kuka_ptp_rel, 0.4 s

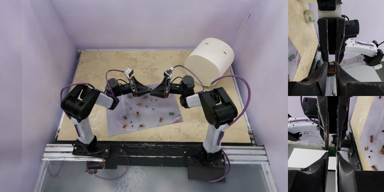R joints 21 110 45 66 -65 83, 297 -8 171, 6 100 0, 12 0 -99, 13. L joints -22 106 37 74 48 -86, 313 15 173, 34 -94 4, -12 0 99, 13. Camera -139 -23 915, 48 7 -87, 8 -100 -3

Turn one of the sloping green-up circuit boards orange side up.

R: GRIP(27.7)
L: PTP_REL {A1 -0.08, A2 -0.45, A3 -0.16, A4 -1.05, A5 -0.06, A6 0.60}
L: GRIP(0.0)
